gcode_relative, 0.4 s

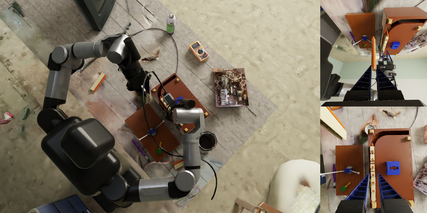R 442 -109 191, 6 41 -91, 99 -14 0, 26. L 387 18 324, -8 -55 -83, 99 -13 -1, 14. Camera 210 -256 1451, 15 16 -97, 70 -71 -1

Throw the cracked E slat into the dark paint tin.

T1 G91 G1 X-0.8 Y1.0 Z-21.7 A0.0 B0.0 C0.0 S27.0
T2 G91 G1 X0.0 Y0.0 Z0.0 A0.0 B0.0 C0.0 S0.0
